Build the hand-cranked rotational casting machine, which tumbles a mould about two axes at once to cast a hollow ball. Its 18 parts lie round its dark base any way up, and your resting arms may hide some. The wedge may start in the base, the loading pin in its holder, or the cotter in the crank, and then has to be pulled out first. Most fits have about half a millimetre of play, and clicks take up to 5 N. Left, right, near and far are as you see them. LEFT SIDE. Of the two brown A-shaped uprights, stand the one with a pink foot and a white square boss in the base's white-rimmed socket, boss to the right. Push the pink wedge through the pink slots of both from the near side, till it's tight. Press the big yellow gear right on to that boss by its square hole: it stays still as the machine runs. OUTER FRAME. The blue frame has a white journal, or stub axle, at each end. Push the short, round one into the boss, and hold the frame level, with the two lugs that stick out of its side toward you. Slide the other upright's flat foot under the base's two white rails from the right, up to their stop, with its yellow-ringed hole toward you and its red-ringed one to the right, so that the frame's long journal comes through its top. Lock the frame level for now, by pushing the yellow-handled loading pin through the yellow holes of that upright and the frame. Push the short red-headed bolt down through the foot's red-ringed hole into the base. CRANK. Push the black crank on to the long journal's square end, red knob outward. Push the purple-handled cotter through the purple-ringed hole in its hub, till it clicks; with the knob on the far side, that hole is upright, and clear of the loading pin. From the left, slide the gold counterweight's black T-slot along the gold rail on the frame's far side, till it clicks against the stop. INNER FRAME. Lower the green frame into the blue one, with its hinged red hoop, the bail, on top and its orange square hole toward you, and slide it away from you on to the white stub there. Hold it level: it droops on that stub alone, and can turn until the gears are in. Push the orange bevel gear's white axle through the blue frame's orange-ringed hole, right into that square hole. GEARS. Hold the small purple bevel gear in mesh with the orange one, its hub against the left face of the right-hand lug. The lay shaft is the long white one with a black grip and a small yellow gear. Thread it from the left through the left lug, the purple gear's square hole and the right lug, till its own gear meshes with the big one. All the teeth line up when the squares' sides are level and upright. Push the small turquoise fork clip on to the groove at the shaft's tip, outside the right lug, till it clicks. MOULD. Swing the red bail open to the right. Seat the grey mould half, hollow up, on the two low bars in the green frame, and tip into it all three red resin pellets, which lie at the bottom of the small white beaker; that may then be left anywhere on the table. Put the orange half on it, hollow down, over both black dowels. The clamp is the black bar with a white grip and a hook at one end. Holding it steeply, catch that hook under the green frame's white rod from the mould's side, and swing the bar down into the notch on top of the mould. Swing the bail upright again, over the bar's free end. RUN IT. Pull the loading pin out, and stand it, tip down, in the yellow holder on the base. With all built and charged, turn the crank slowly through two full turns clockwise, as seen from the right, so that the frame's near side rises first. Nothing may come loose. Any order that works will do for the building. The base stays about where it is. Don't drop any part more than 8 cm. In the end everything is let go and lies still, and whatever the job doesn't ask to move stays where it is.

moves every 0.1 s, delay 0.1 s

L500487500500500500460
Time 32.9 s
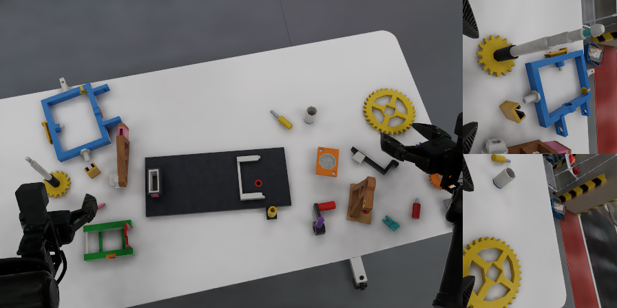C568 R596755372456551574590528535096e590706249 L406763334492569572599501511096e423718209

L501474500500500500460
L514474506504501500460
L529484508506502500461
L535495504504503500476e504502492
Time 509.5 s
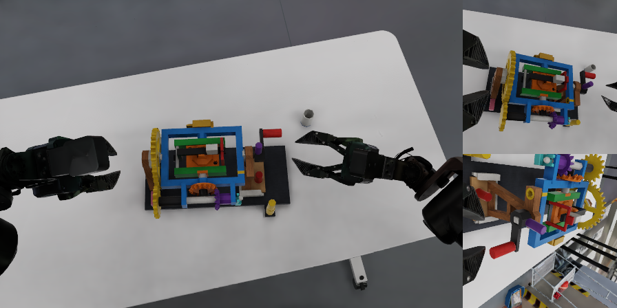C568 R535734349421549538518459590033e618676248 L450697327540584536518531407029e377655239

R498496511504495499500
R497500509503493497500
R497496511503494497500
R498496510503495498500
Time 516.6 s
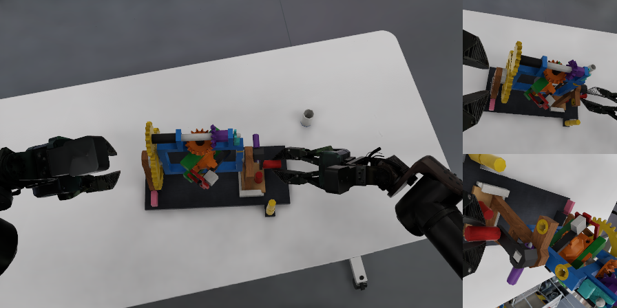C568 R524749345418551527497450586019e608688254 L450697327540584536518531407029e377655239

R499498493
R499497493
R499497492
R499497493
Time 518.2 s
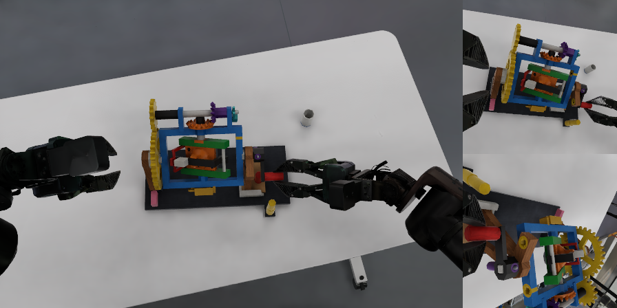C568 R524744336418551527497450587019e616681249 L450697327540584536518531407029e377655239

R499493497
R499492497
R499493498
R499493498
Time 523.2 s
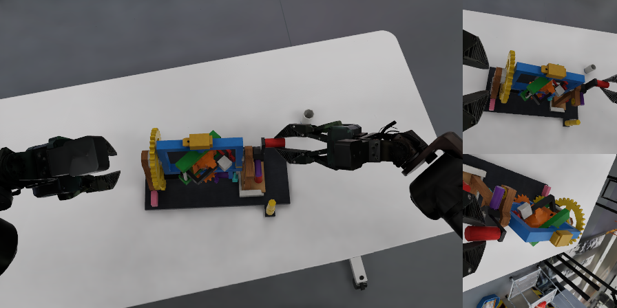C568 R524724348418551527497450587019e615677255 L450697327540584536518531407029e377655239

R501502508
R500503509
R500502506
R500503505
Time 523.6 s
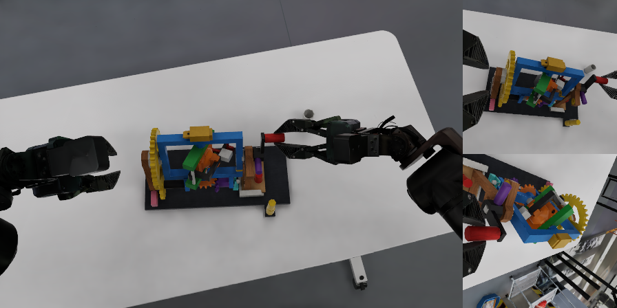C568 R524725351418551527497450587019e613679257 L450697327540584536518531407029e377655239

R501504507
R500503505
R500504505
R500505506
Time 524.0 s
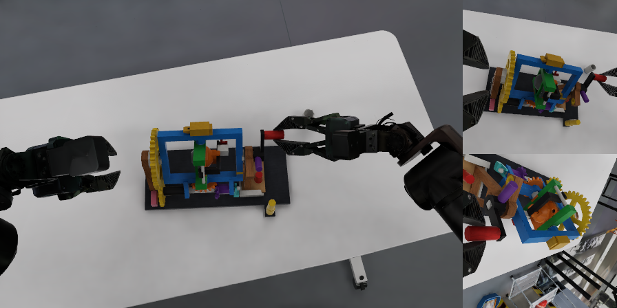C568 R524726354418551527497450586019e611681258 L450697327540584536518531407029e377655239

R500504504
R501504504
R501506505
R500505504
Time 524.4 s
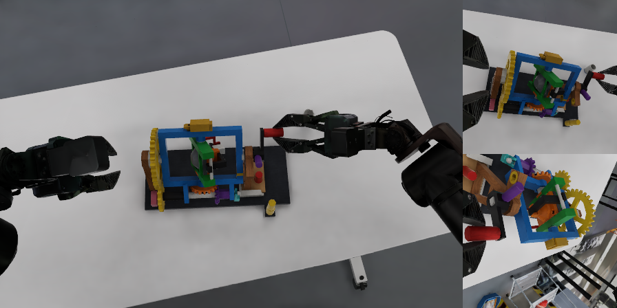C568 R524728356418551527497450586019e609682260 L450697327540584536518531407029e377655239

R500505503
R500506504
R500505503
R500506502
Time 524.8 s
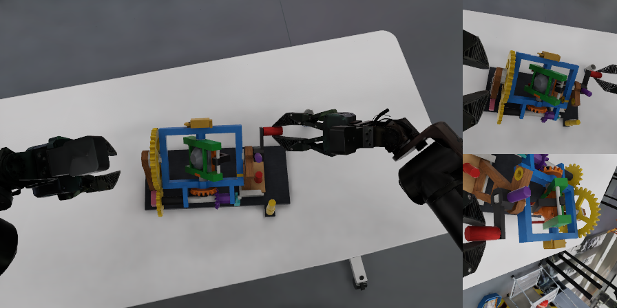C568 R524730358418551527498450587019e607684261 L450697327540584536518531407029e377655239

R500507503
R501506502
R501506501
R500508501
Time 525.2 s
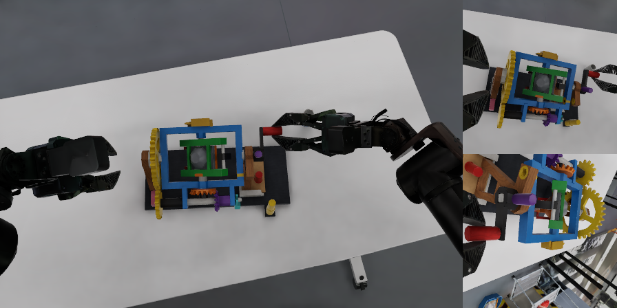C568 R524733359418551527498450586019e605685262 L450697327540584536518531407029e377655239

R500507501
R500507500
R500508500
R500507500
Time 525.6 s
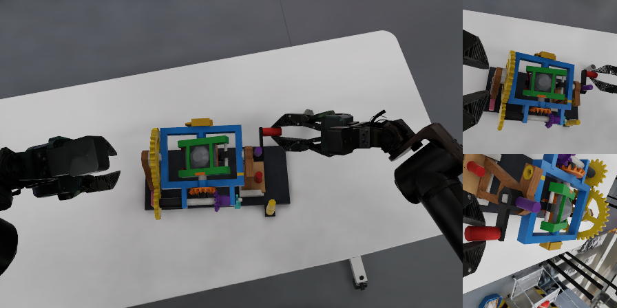C568 R524735359418551527498450586019e604686263 L450697327540584536518531407029e377655239

R500507499
R500508499
R500507499
R501508498
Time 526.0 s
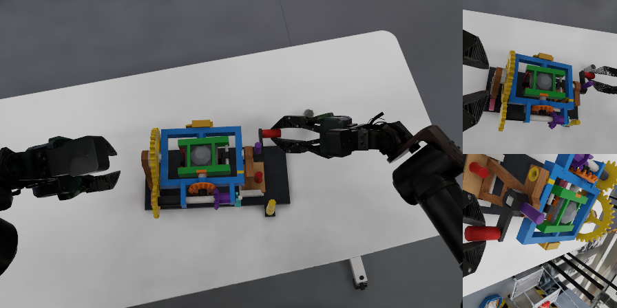C568 R524738359418551527498450586019e603687263 L450697327540584536518531407029e377655239

R501508497
R500507498
R500509496
R500510495
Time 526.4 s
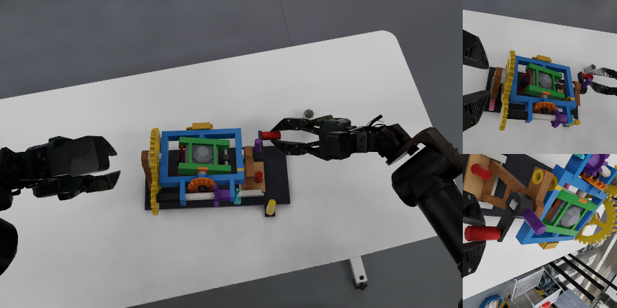C568 R523740359418551527497450586019e602687263 L450697327540584536518531407029e377655239

R501508496
R501509495
R501509494
R500508494
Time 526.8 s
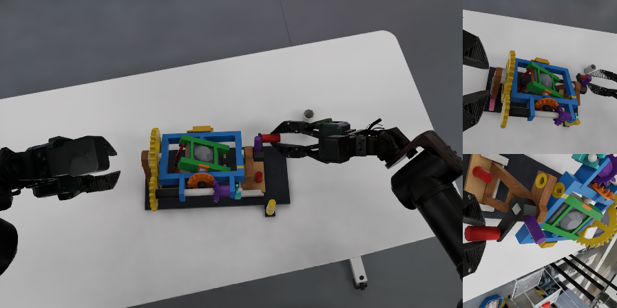C568 R524742358418550528498449586019e602688262 L450697327540584536518531407029e377655239

R500509493
R501509492
R501508493
R501508492
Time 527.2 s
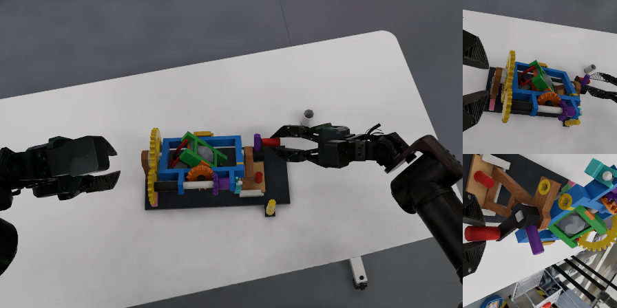C568 R524745357418550528498449586019e602689262 L450697327540584536518531407029e377655239

R500508491
R500507492
R501508490
R501507490
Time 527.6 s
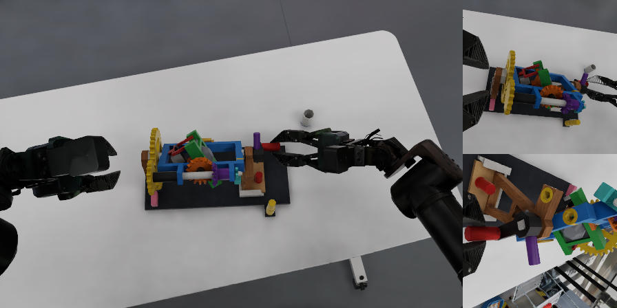C568 R524746355418550528498450586019e603689260 L450697327540584536518531407029e377655239

R500505491
R500505491
R500505489
R500504491
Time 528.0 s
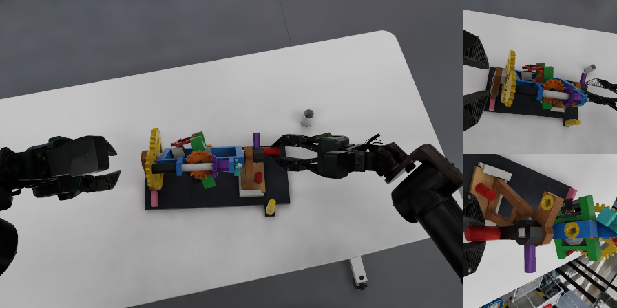C568 R524748352418550528498449586019e604689259 L450697327540584536518531407029e377655239

R500504490
R500503490
R500502491
R500502491
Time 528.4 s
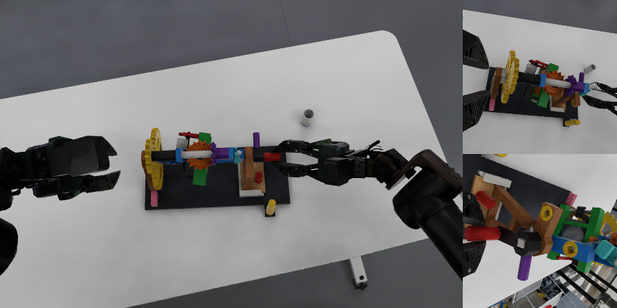C568 R524749349418551527498450586019e606689257 L450697327540584536518531407029e377655239

R501501490
R500501492
R500500491
R501499490
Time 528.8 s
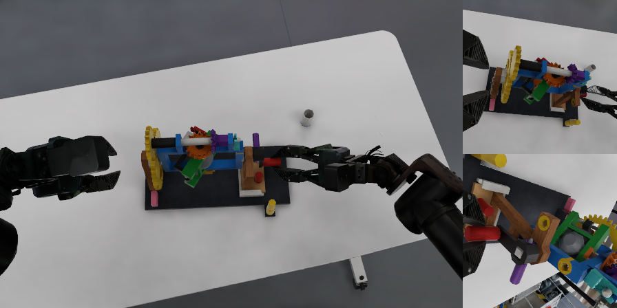C568 R524749347418551527498450586019e607688255 L450697327540584536518531407029e377655239

R500499492
R500499492
R500498491
R500498492
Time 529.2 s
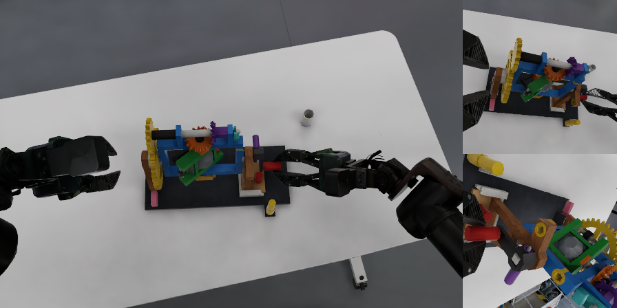C568 R524749344418551527498450586019e609687253 L450697327540584536518531407029e377655239

R500497493
R501496491
R500497493
R500497493
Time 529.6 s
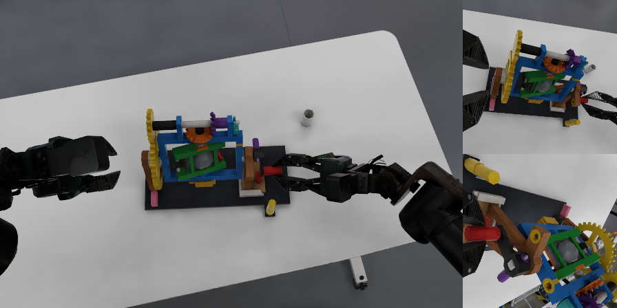C568 R524748341418551527497450586019e611685252 L450697327540584536518531407029e377655239

R500495492
R500496493
R500495494
R501494493
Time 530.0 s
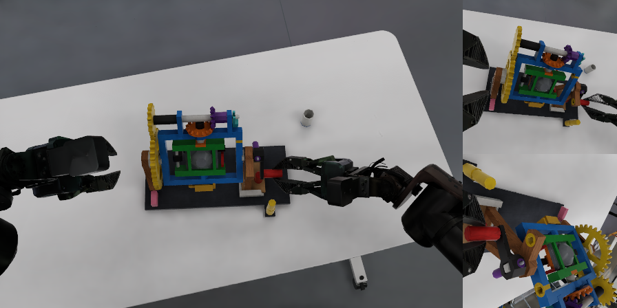C568 R524747339418551527497450587019e613683250 L450697327540584536518531407029e377655239

R500495494
R500495495
R500493494
R500494495
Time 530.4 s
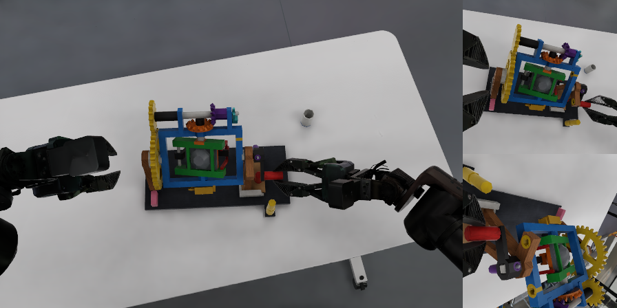C568 R524745337418551527497450587019e615681249 L450697327540584536518531407029e377655239

R500494496
R500492495
R500493496
R500493497
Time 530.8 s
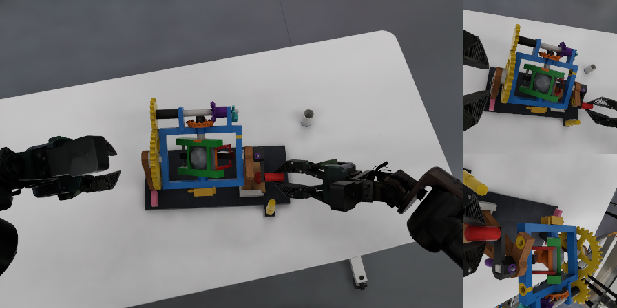C568 R524743336418551527497450587019e617679249 L450697327540584536518531407029e377655239

R500491496
R500492497
R500492498
R500491498
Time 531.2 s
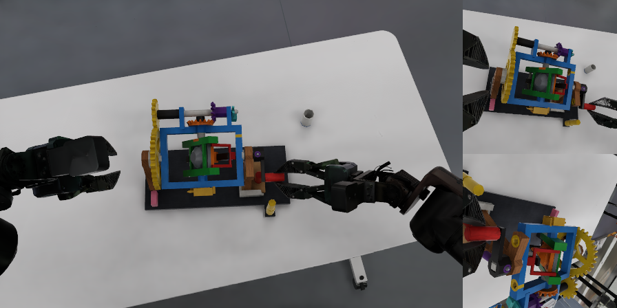C568 R524740335418551527497450587019e618677248 L450697327540584536518531407029e377655239

R500492499
R500492499
R500491499
R500492500
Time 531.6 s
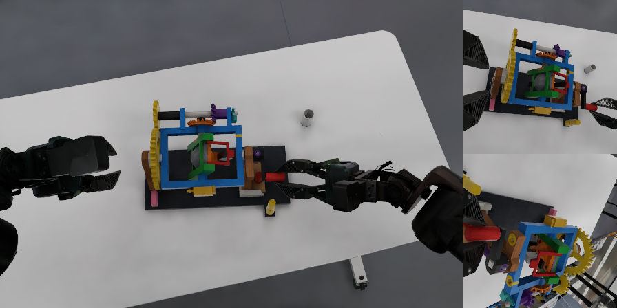C568 R524738334418551527497450587019e619675248 L450697327540584536518531407029e377655239

R500491501
R500490501
R500491501
R500495501
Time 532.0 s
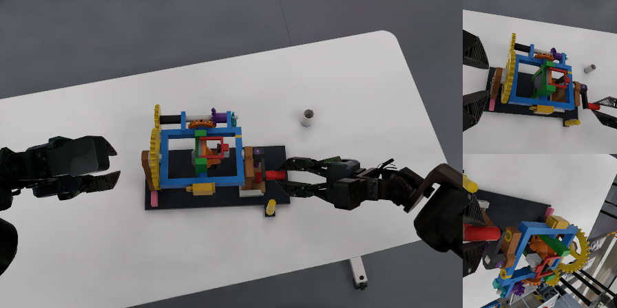C568 R524735334418551527497450587019e620674248 L450697327540584536518531407029e377655239

R500497500
R500497500
R500497500
R500497500
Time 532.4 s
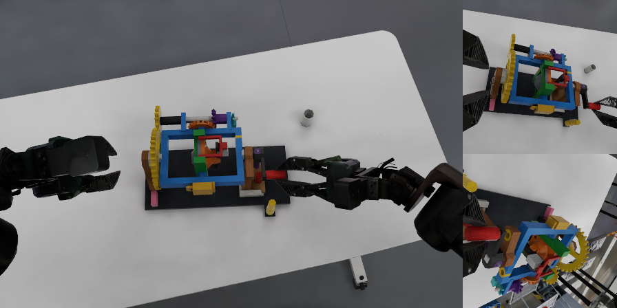C568 R524735334418551527497450587019e620673248 L450697327540584536518531407029e377655239

R500498500
hold
hold
hold
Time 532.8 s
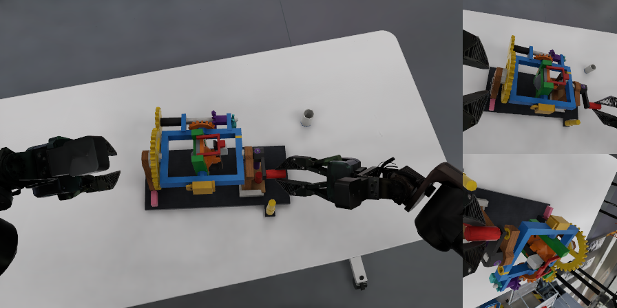C568 R524734334418551527497450587019e620673248 L450697327540584536518531407029e377655239

hold
hold
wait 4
R500497502
R499493503
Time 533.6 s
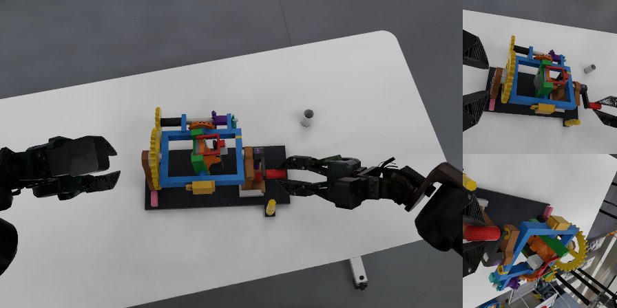C568 R524734334418551527497450587019e620673248 L450697327540584536518531407029e377655239

R499490505
R499488506
R500492504
R500493505
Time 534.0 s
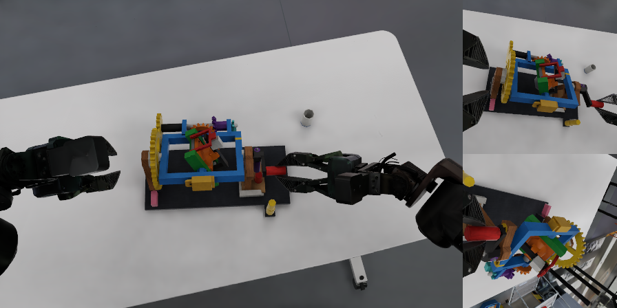C568 R524731336418551527497450587019e620672248 L450697327540584536518531407029e377655239

R500492506
R500493505
R499493507
R499493507
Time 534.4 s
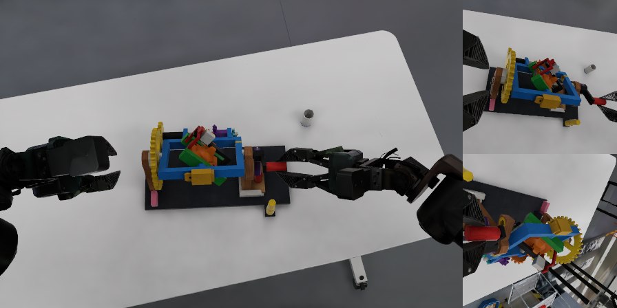C568 R524729337418551527497450587019e620672249 L450697327540584536518531407029e377655239

R500494506
R500493508
R500493509
R500495507
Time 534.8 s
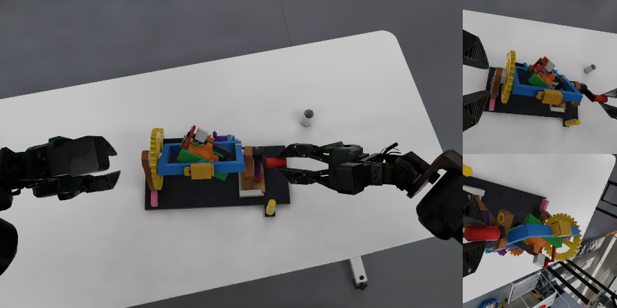C568 R524727339418551526497450587019e620672250 L450697327540584536518531407029e377655239

R500495508
R500495510
R500496508
R500496509
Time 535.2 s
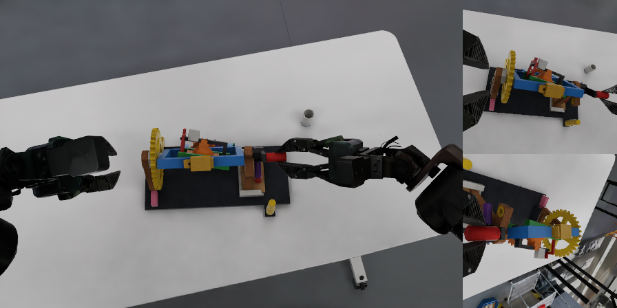C568 R524726341418551526497450587019e619673251 L450697327540584536518531407029e377655239

R500496510
R500497508
R500498508
R500498510
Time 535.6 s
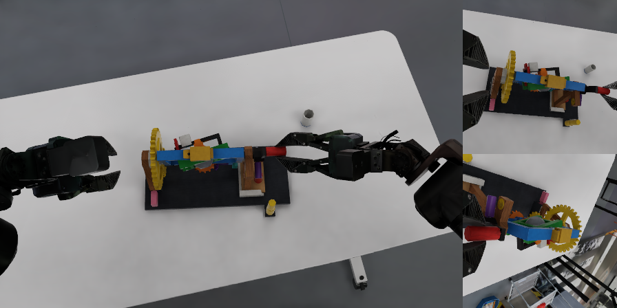C568 R524725344418551526497450587019e618674252 L450697327540584536518531407029e377655239

R500499508
R500499509
R500500510
R500500508
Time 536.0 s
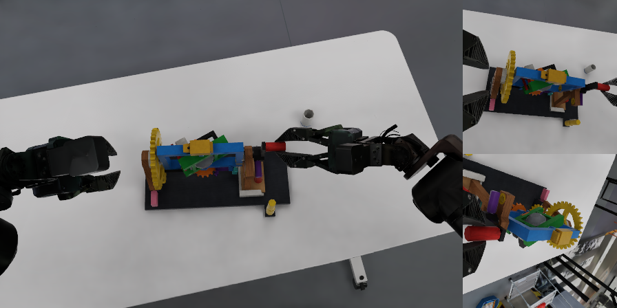C568 R524724346418551526497450587019e616676254 L450697327540584536518531407029e377655239

R500501508
R500501510
R500501508
R500502508
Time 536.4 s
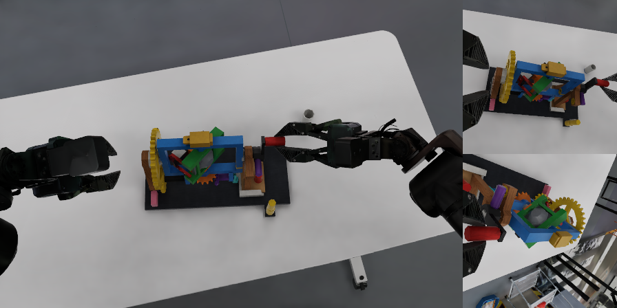C568 R524725349418551527497450587019e614678256 L450697327540584536518531407029e377655239

R500503509
R500502508
R500503507
R500504509
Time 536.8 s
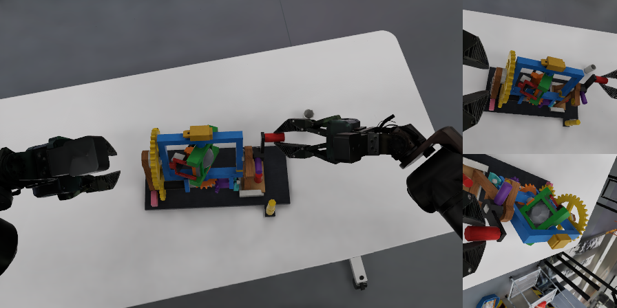C568 R524725352418551526497450587019e612679257 L450697327540584536518531407029e377655239

R500504507
R500505507
R500506508
R500505506
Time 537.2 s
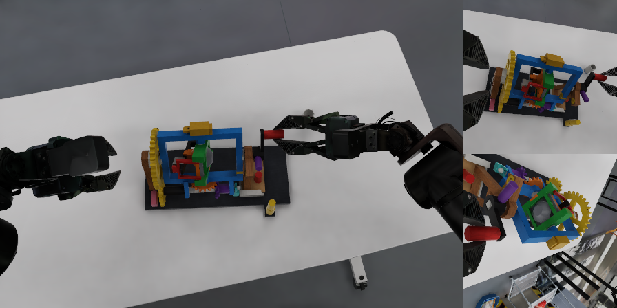C568 R524727354418551527497450586019e611681259 L450697327540584536518531407029e377655239

R500505506
R500507507
R500507506
R500507505
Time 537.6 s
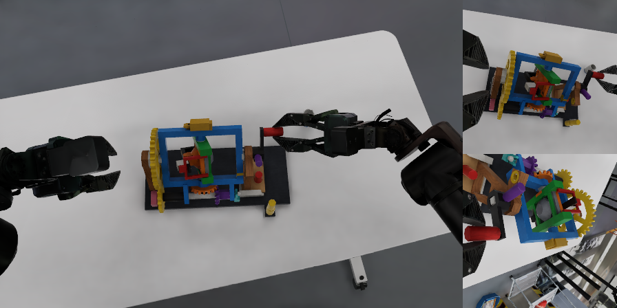C568 R524728356418551527497450586019e608682260 L450697327540584536518531407029e377655239

R500508506
R500507504
R500508504
R500509505
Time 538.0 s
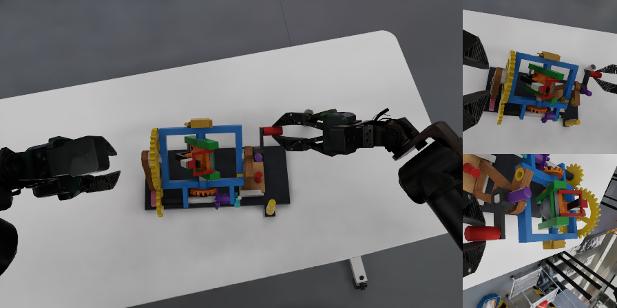C568 R524730358418551527497450586019e607684261 L450697327540584536518531407029e377655239

R500508503
R500508502
R500510503
R500509502
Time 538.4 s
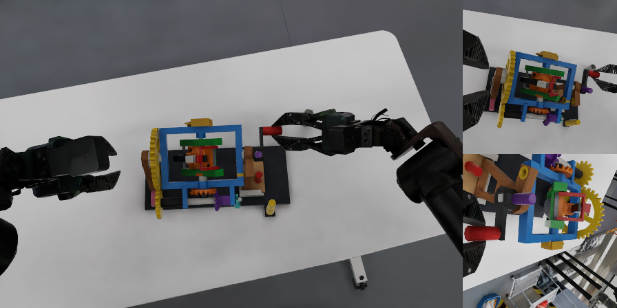C568 R523733359418550527497449586019e605685262 L450697327540584536518531407029e377655239

R500509501
R500510502
R500510501
R500510500
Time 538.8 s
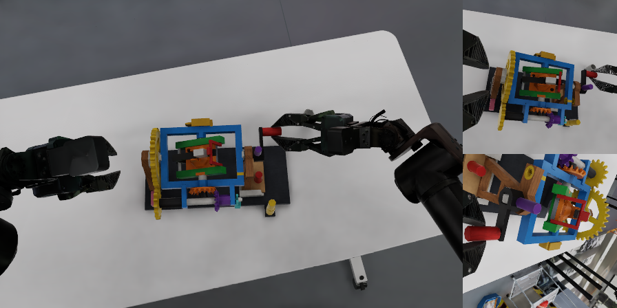C568 R523735359418550527497450586019e604686263 L450697327540584536518531407029e377655239

R500511500
R500510500
R500510499
R500509498
